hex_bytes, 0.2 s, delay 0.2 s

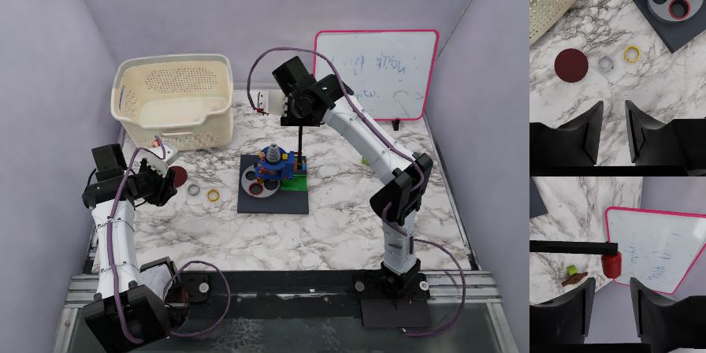R 133 675 595, 1 78 62, 2 -62 78, 44. L -249 764 399, 44 67 60, 80 0 -60, 29. Camera 940, 1 87 49, 100 -1 0

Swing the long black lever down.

8078048827E77FF8078657FC8007FC80F8027FDAF9
